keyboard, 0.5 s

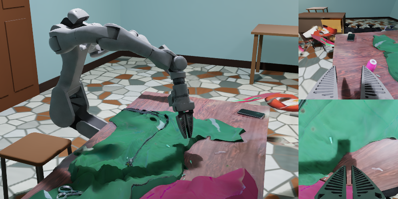R 177 721 1490, 15 90 -41, 87 8 49, 15. L 183 640 2211, 72 58 -38, -47 0 -88, 75. Camera 808, 0 34 94, 100 0 0

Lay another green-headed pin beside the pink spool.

R> d1 f2 s62 k3 e10 l3 L> x1
